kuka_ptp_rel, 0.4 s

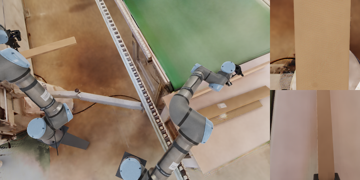R joints -106 -149 -47 -51 77 25, 841 -752 75, 29 -32 -90, -71 -71 3, 19. L joints -30 -118 -79 -73 91 104, 448 824 168, -2 2 -100, -70 -71 0, 88. Camera 44 -314 1187, 38 15 -91, 37 -93 0

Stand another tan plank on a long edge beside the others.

R: PTP_REL {A1 -0.37, A2 2.85, A3 1.98, A4 -6.02, A5 -0.44, A6 3.61}
R: GRIP(34.5)
